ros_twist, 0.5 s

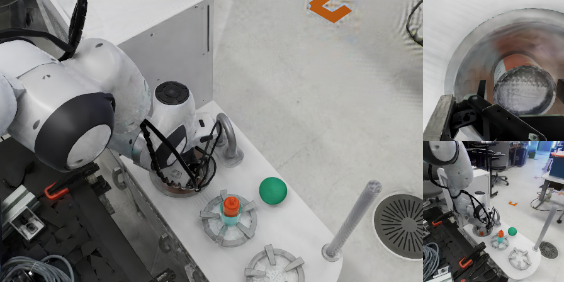R 559 181 -16, 0 0 -100, -48 88 0, 83. Camera 290 -349 1124, 29 43 -86, 83 -56 0

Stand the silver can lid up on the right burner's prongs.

twist: {linear: {x: 0.002, y: 0.001, z: -0.004}, angular: {x: 0.00, y: -0.01, z: 0.00}}
gripper: {position: 0.026}
